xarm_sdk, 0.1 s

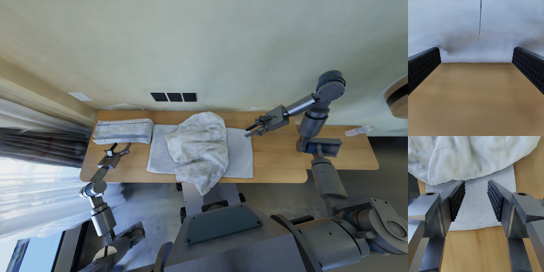R 403 -270 238, 2 42 -91, 90 -41 -17, 32. L 569 545 38, 81 -15 -56, -18 -98 1, 93. Camera 246 20 874, 28 -6 -96, -21 -98 0
right.set_servo_cartesian([403.1, -269.8, 238.1, -169.4, -22.6, 61.3])
right.set_gripper_position(291)
left.set_servo_cartesian([569.2, 544.9, 37.8, 179.2, -55.9, -9.6])
left.set_gripper_position(845)

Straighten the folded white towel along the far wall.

right.set_servo_cartesian([403.2, -269.8, 238.0, -169.4, -22.6, 61.2])
right.set_gripper_position(294)
left.set_servo_cartesian([570.2, 544.4, 46.7, 179.5, -56.0, -9.9])
left.set_gripper_position(847)
